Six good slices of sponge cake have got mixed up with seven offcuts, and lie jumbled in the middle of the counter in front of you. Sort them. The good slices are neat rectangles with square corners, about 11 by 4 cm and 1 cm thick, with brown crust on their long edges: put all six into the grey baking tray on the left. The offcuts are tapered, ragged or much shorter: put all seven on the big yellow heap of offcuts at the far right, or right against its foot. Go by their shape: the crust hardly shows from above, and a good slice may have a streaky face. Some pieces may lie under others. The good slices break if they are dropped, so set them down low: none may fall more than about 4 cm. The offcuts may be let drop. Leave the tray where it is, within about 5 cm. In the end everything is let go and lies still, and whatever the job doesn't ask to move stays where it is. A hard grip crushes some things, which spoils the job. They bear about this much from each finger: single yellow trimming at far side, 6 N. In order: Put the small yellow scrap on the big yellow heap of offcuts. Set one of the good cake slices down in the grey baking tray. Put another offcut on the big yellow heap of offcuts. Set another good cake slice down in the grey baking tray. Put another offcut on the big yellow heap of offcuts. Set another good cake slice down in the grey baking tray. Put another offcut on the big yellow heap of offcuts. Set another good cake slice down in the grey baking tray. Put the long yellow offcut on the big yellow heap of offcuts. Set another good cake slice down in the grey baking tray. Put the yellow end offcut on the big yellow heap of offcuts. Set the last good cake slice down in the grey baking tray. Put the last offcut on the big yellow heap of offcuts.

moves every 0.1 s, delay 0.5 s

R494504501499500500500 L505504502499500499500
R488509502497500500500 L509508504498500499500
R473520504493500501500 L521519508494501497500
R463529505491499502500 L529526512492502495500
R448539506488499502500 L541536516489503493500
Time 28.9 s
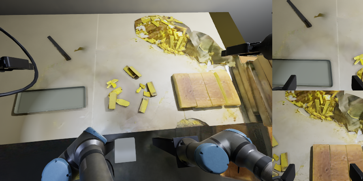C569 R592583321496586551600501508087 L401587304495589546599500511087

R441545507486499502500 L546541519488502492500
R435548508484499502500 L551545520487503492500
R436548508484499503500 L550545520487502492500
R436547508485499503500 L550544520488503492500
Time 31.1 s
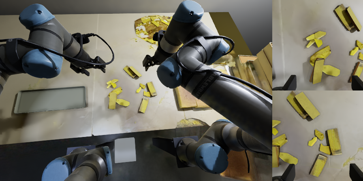C569 R527632329486599499599514507087 L453631324526596502596474507087

R477567492497531494492
R475570491498533494500
R476568492499531494500
R481556493500526495500
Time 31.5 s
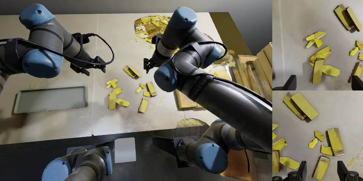C569 R523641328489599499599511492047 L453631324526596502596474507087

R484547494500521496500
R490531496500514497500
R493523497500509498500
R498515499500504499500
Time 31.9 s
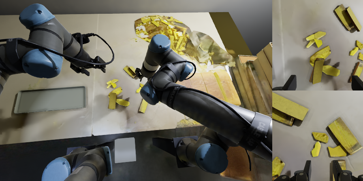C569 R516662326495600500591505459039 L453631324526596502596474507087

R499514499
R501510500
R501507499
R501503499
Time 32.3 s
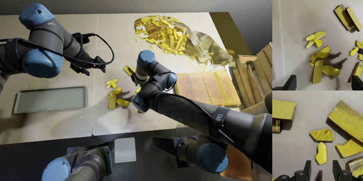C569 R510677324500600500578501438039 L453631324526596502596474507087

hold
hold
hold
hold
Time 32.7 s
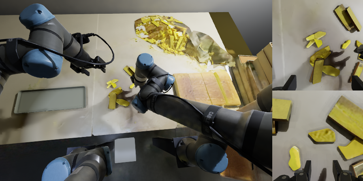C569 R510682324500600500577500436039 L453631324526596502596474507087

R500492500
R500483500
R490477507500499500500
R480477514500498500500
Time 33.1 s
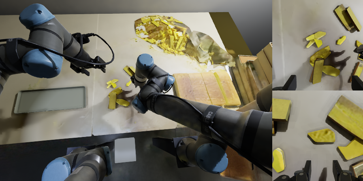C569 R510682324500600500577500436039 L453631324526596502596474507087

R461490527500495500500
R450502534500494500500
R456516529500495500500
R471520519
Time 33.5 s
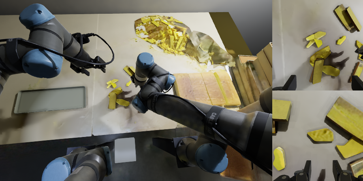C569 R510679324500600500577500436039 L453631324526596502596474507087

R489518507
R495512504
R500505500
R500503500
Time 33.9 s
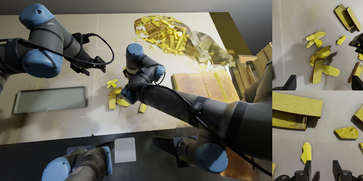C569 R496676333500600500580500440039 L453631324526596502596474507087

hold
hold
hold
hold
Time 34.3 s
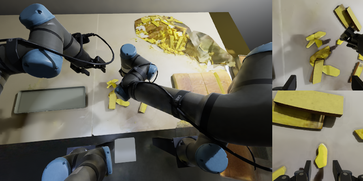C569 R491682337500600500581500441039 L453631324526596502596474507087

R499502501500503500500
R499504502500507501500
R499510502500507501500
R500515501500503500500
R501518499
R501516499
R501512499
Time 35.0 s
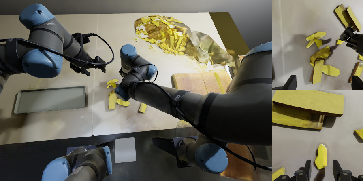C569 R491683337500600500580500440039 L453631324526596502596474507087

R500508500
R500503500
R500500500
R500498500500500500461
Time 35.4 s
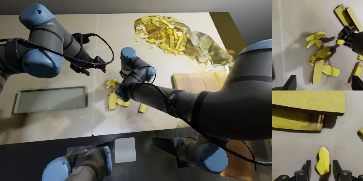C569 R491688337500600500577500436039 L453631324526596502596474507087

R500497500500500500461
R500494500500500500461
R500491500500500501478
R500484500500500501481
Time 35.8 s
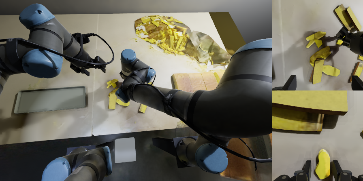C569 R491690337500600500577500436039 L453631324526596502596474507087

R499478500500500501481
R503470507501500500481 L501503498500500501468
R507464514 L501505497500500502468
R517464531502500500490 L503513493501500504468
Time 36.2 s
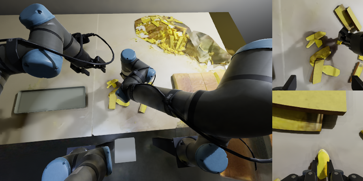C569 R491690337501600500577499436018 L453631324526596502596474507087

R524467542503500500490 L505516491502501505484
R534481558505501501490 L507523486502501507500
R539491566505501501490 L508526485503501508500
R542499572505500501490 L508529483503501509500
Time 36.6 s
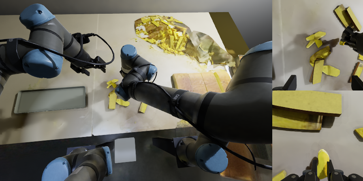C569 R492682338500600500577500436018 L453632324526597502596474507079

R541499572505500500490 L508529484503501509500
R542500571505500500490 L508528484503501509500
R541500572505500500490 L508528484503501509500
R542500571505500500490 L508528484503501509500
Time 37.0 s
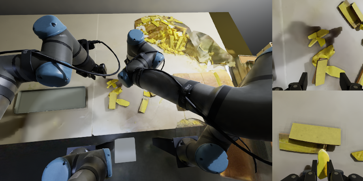C569 R501672354500600504577503436018 L455638321519598504598481506055

R542500571505500500490 L508528484503501509500
R542500571505500501490 L509529484503501509500
R542500572504500501490 L509529484502501509500
R542500571504500501490 L508528484502500509500
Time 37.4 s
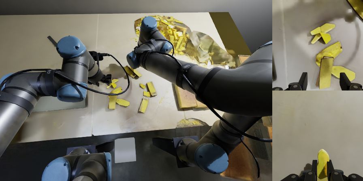C569 R516672380499599510577507436018 L458649315508599508600492504055

R542501571504500500490 L507527485502500508500
R541501570505500500490 L506523487502500507500
R541501570505500500490 L505519490502501506500
R541500568505500500490 L503514493501501504500
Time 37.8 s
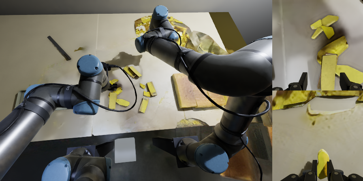C569 R531672406498599517577512437018 L461659309497599512600503502055

R539500566504500500490 L502511495
R532500554504500501490 L500510497
R527501545503500501490 L500511498
R518502528 L499510499
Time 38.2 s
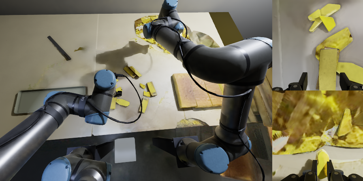C569 R546672432498597522577516438018 L464668304487598514599513502055

R512501519 L499507499
R505501507 L499503499
R502500503
hold
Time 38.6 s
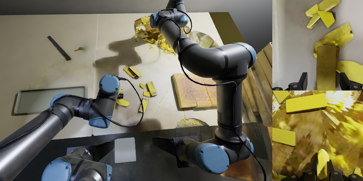C569 R560672455497596528577520439018 L465672303485598515599515501055

hold
R500500500500500500523 L499512500
R500500500500500500523 L499523500
R497496496500499499523 L499529500
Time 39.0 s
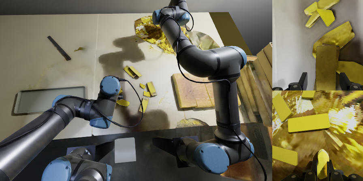C569 R564672461497596529577520439018 L465674303485598515599515501055

R494492491500498499515 L499527500
R486492481499495498500 L500519500
R480493474499494498500 L500513500
R472497463498491497500 L500503500
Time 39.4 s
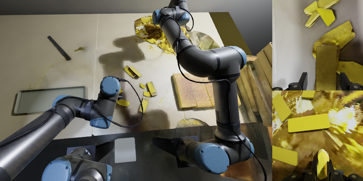C569 R564672461497596529577520439026 L465678303485598515599515501055

R468496458498490497500 L500499499
R465496455498488497500 L500495499500500501460
R465496455498488497500 L500494500501500501460
R466497455498488497500 L501493501501500500460
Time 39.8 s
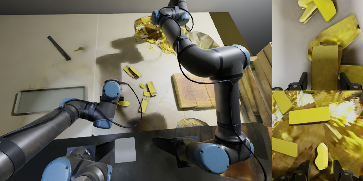C569 R561671457498596527579518442041 L464685303485598515599515501055

R466497455498488497500 L501491501501500499462
R466497455498488497500 L501486500500500500466
R465497454498488497500 L500481501500500500466
R466497455498489497500 L500485502500500500466
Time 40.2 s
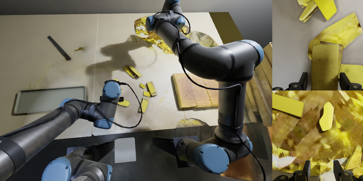C569 R549671442498597524587514452041 L464685302484598515599516501047

R466497455498489498500 L500493501
R466497455498488498500 L494499501
R465497454498488498500 L486499500
R465497454497488498500 L468499500499499499490
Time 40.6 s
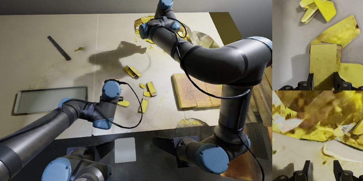C569 R537671425498598521594509466041 L464682302484598515599516501034

R465497455497488498500 L454499500499498498490
R466497454497488498500 L436499500498498497490
R465498454498488498500 L428499499498498497490
R466498454498488498500 L422501499498498497490
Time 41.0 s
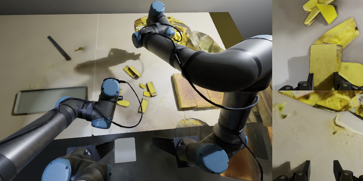C569 R524671408499599517598505479041 L463679302484598515599516501034

R465498454498488499500 L422504498498498497490
R466497454497488499500 L421503499498498497490
R466498454497488499500 L421501499498498497490
R466498454497488498500 L421499499498498497490
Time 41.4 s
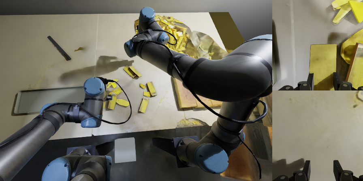C569 R510670389499599513600501496041 L441679302487598512599513503034

R466498454498488499500 L422499499498499497490
R465498454497488499500 L421499499498498497490
R465498454497488499500 L421500499498498497490
R465498454497488499500 L421500499498498497490
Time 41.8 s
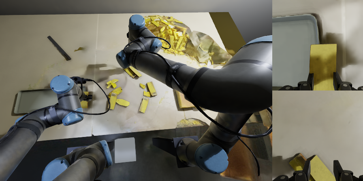C569 R499670375499600510600500509041 L416680302489599510599510505034

R466498453498488500500 L421499499498499498490
R468498455498489500500 L421499499498498498490
R468498457497489500500 L421499499498498497490
R473503465497491500500 L424500499497498497490
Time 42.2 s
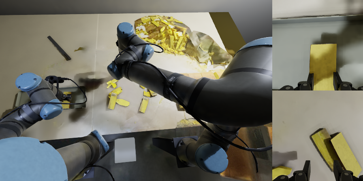C569 R485670356500600505596499526041 L384680301493600506599506508034

R478509471498492500500 L427500500498498497490
R486517481499495500500 L439500499498498498490
R491522487500496499500 L449500499
R496519495 L468500500
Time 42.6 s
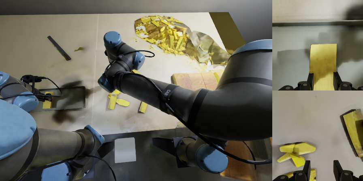C569 R474670342500600502592499538041 L358680301496600504599504509034

R498513498 L478500500499500499490
R500506500 L491499500
R500503500 L495499500
hold
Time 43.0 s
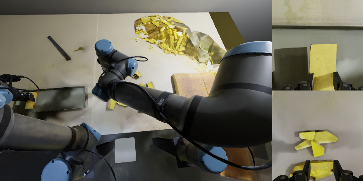C569 R467674332500600500589500547041 L333680301499600501599501512034

hold
hold
hold
hold
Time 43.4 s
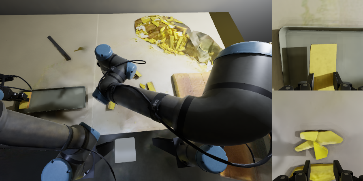C569 R466678331500600500588500548041 L326680301500600500599500512034

hold
R500502500500496500500 L500508500
R500504501500492500500 L500516500
R500514501499493500500 L500521500
R500523501 L501520499
R501528500 L501514499500500500522
R501526500 L501509499500500500522
R501518500 L501503500500500500522
R501512500 L501501500500500500515
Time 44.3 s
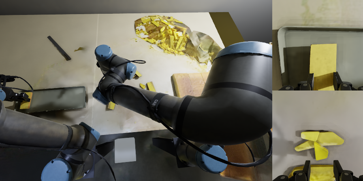C569 R466679331500600500585499553041 L326683301500600500599500512034

R501504500 L501492500
R501501500 L501483500
R500498500500501500460 L505471500
R500497500500501500460 L510465501
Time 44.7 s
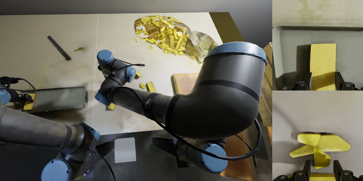C569 R466688331500600500584500554041 L326688301500600500599500512046

R500494500500501501460 L523469501500501501500
R500491501500500501476 L533477501500502501500
R500483501500500501479 L546490500500503500500
R500478501500500500479 L552495501500504500500
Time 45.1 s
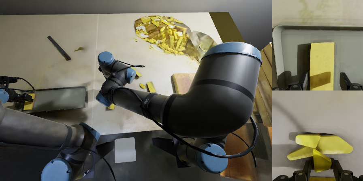C569 R466690331501600500584500554041 L326684301500600500599500512056

R503468506501500500479 L557499501500504500500
R507464512 L557499501501504500500
R518459527503500501490 L557500500501503500500
R525458538504500501490 L556500501501503500500
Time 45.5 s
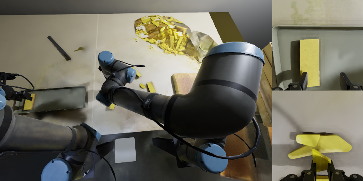C569 R466689331500600500585500553021 L335675301500600500599500510056

R536471552505500501490 L557499501500503500500
R540485558505500500490 L556499501500504500500
R544497563506500500490 L557499500500504500500
R543499563506500500490 L557500500500504500500
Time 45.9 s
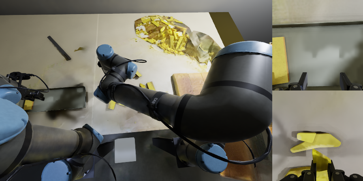C569 R468678334501600500585499553021 L355674301500600500600500506056

R544499564506500501490 L557500500500503500500
R544499564505500501490 L557500500500503500500
R544499563505500501490 L557500500500503500500
R544500563505500500490 L557500500500504500500
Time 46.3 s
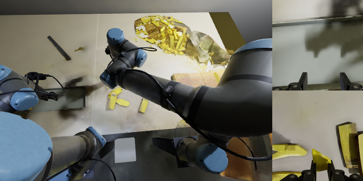C569 R481669352500600506584497553021 L375674301500600500600500501056

R544500563506501500490 L557500500500504500500
R544500564506501500490 L557500500500504500500
R544499563506500501490 L557500500500503500500
R544499563506500501490 L557500499500503500500
